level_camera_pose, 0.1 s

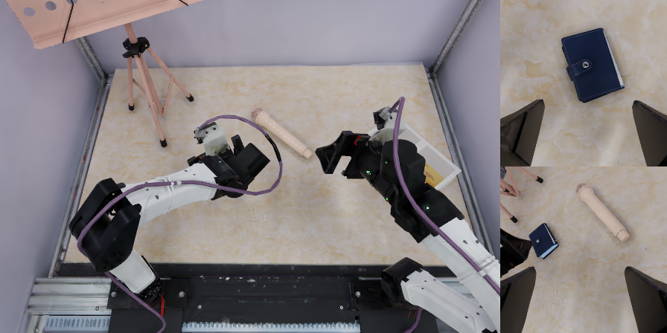R 174 705 429, -38 32 87, 87 43 22, 91. L -110 846 471, -34 56 75, 88 -9 47, 91. Camera 962, -3 87 48, 100 3 0
R544676357462532587587543522091 L472711368466556575588491547091

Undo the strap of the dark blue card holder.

L474715370451555568579496561091
